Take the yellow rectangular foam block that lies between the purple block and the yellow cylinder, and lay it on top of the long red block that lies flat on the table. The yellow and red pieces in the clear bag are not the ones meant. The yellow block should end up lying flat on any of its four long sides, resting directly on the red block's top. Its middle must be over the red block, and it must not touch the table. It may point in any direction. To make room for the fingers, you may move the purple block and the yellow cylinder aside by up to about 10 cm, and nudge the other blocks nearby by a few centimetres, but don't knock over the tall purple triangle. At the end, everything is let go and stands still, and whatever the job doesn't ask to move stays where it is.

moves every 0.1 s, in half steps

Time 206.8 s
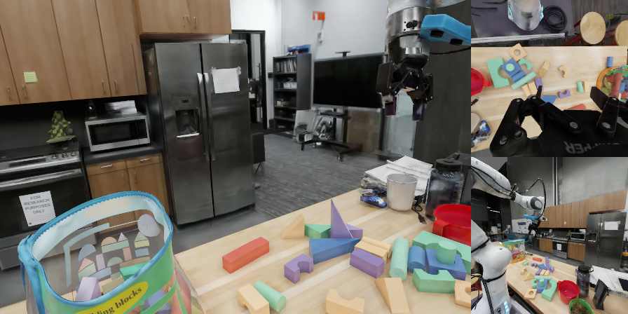C517 R589534396488594469412476459089e655469313

R499528512503512497495
R498556521504526494495
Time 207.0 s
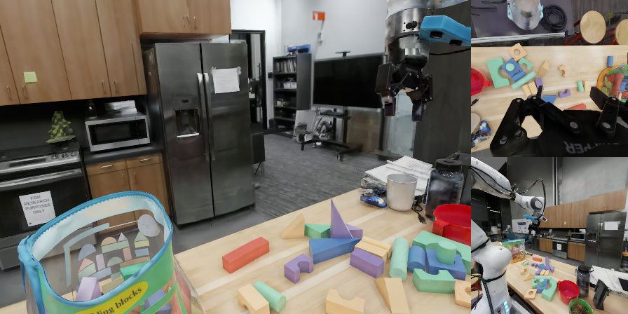C517 R588536397488595470411476461086e655469313

R500554520504524494500
R502568523505530491500
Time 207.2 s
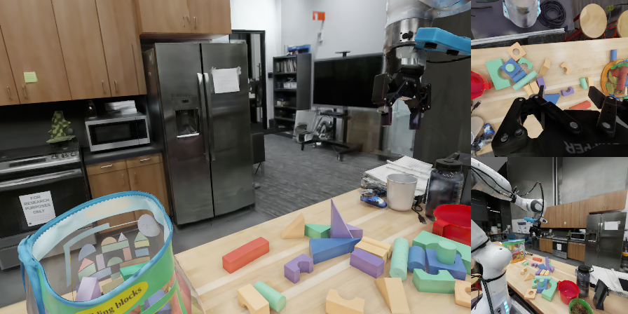C517 R588540399487595471408477467084e654468313

R502574530506536489500
R501566528506534489500
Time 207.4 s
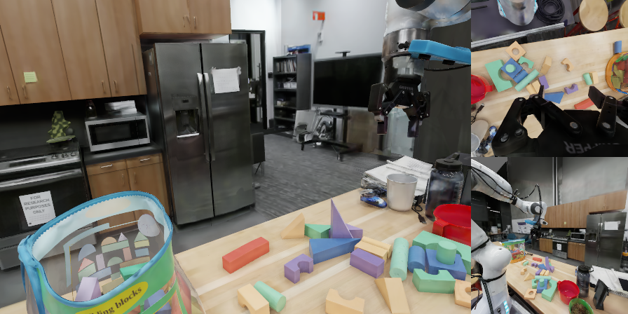C517 R587545400487595473406479474084e653468313

R502574530506536489500
R503580531506538489500
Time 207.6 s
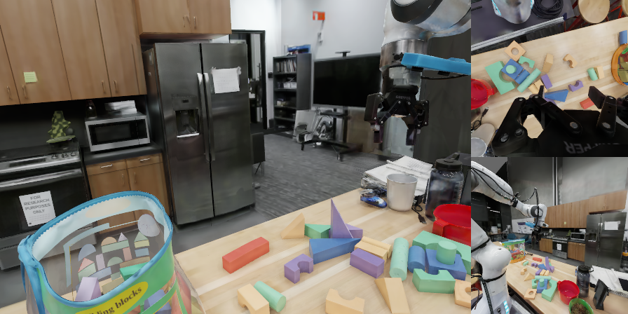C517 R587551402487596476403482482084e652468313

R504568529506534489500
R504574529506536489500
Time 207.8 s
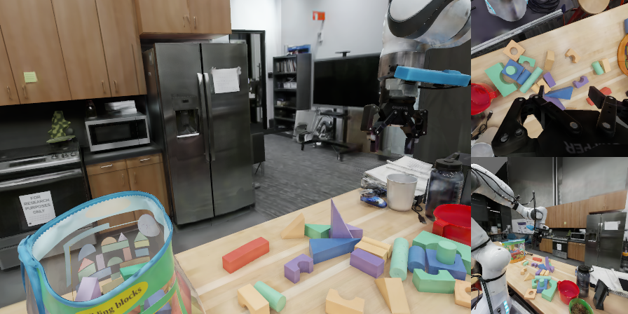C517 R587556404487597478402484490084e650467314

R504578533505540487500
R504568529506534489500
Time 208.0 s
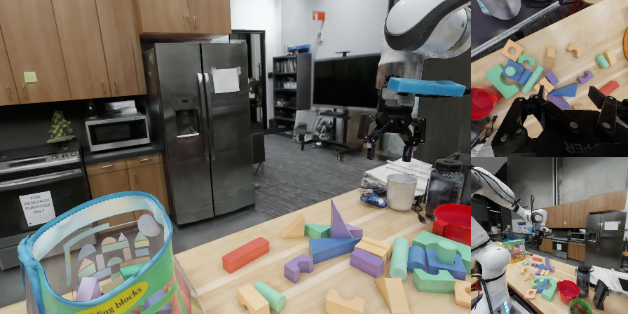C517 R587561407487597481401487498084e649467315

R504574529506536489500
R503580531505538487500
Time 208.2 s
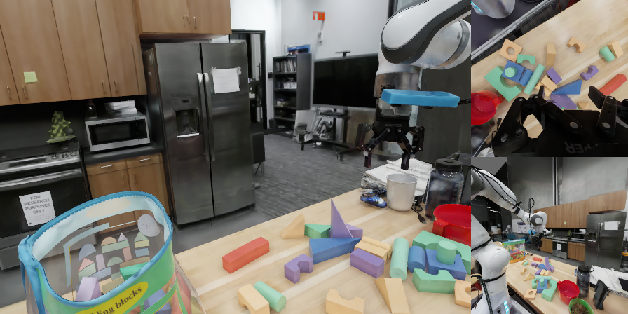C517 R587567408488598483401489507084e647466317

R505568526506534489500
R505576526505536487500
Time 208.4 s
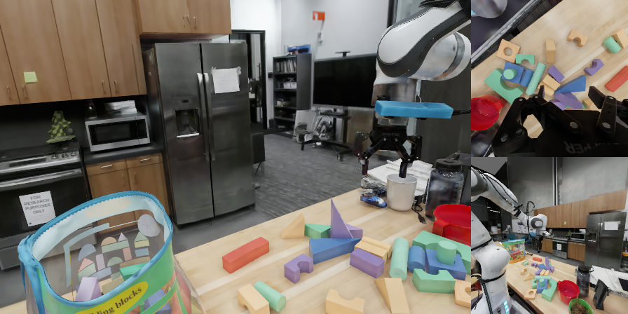C517 R586572410489598485402491515084e645466319

R506582528505538487500
R507570525506534489500
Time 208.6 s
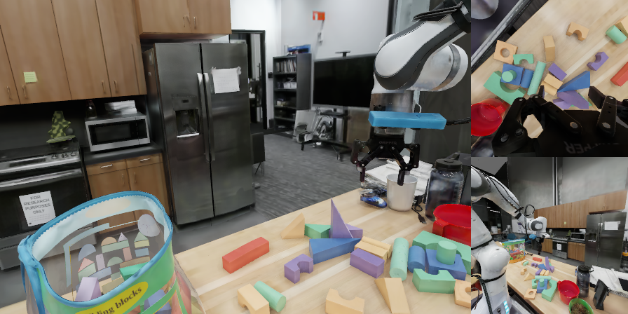C517 R586578412490599487403493524084e642465322

R508578523506536489500
R509584525505538487500
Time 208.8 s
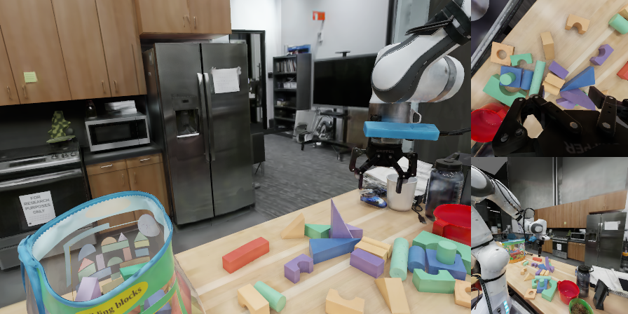C517 R586583413490599489405494532084e640465324

R509572520506532489500
R509578520505534487500
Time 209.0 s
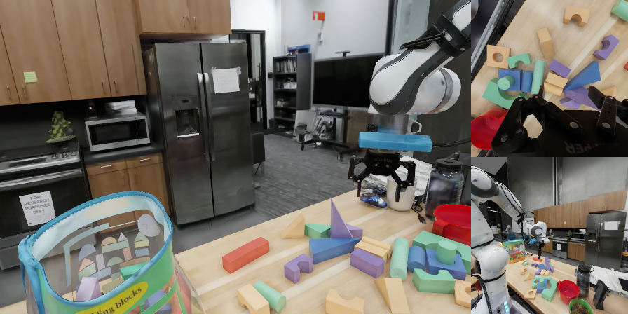C517 R586589414492599491408496540084e638464328

R509584520505538487500
R508574518505534487500
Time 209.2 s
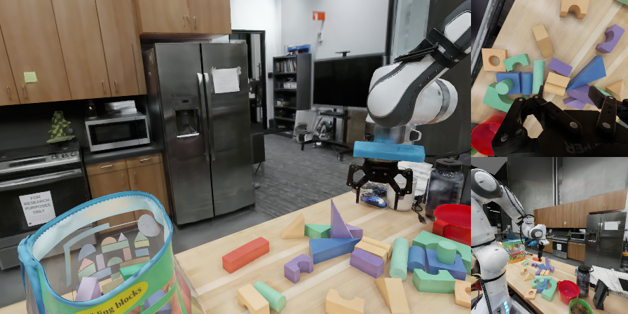C517 R586594415493600493412497548084e635464331

R509580516505534487500
R508578514505534487500
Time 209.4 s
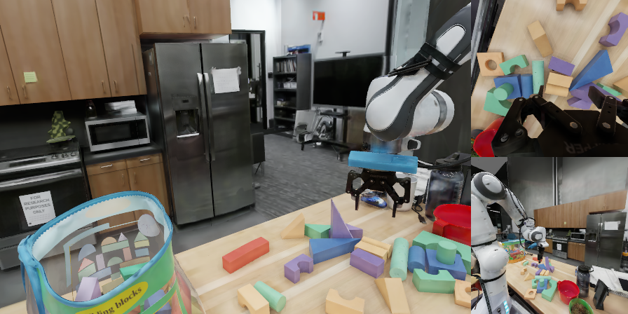C517 R586600416495600495416499555084e633464336

R508576512506532489500
R507568510504526489500
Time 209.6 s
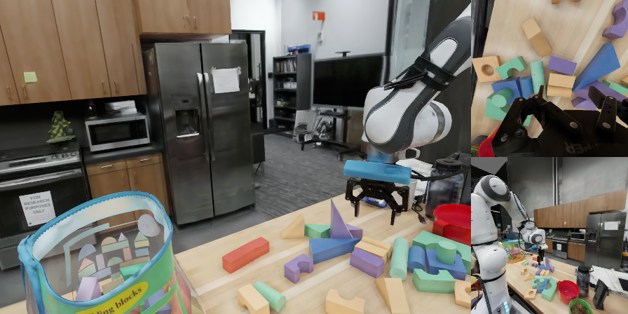C517 R586605417498600496421500561084e631465340

R506558508503520492500
R506548508502514495500
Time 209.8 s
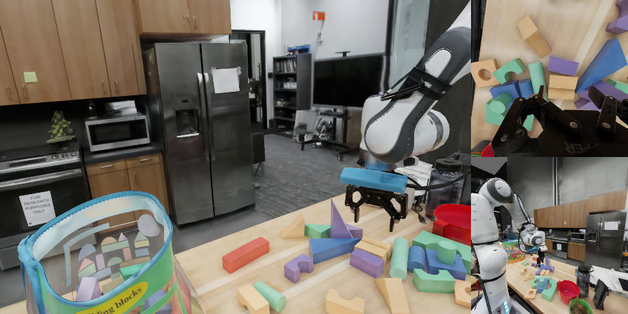C517 R586610417499600497424501565084e629465344

R506538508503510497500
R508530507501508497500
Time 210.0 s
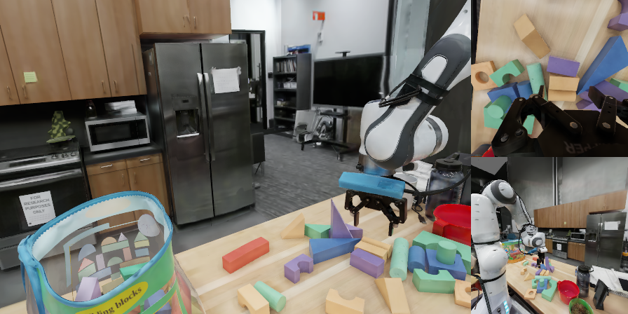C517 R586612417499600497425501567084e628466347

R507526506501508497500
R507524506502506495500
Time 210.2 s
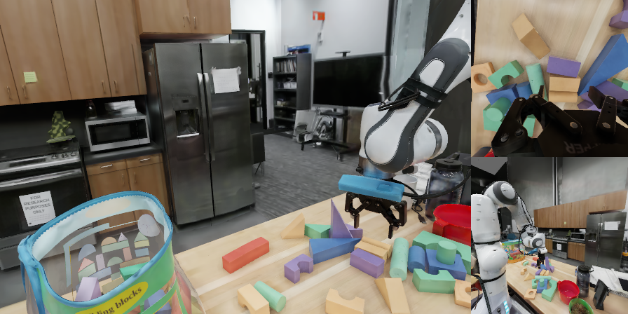C517 R586614417499600497426502568084e627466348

R507522506502506495500
R504524505503506497500
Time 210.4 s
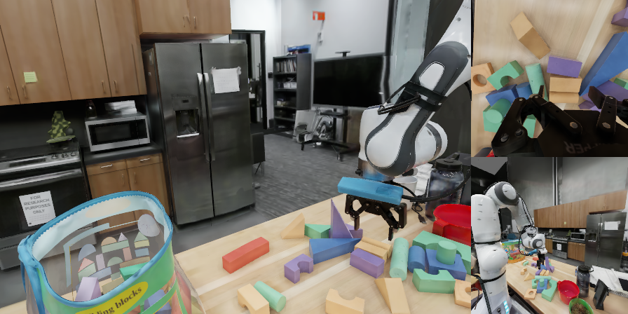C517 R586615417500600497427502569084e627466350

R504518505
R504512505
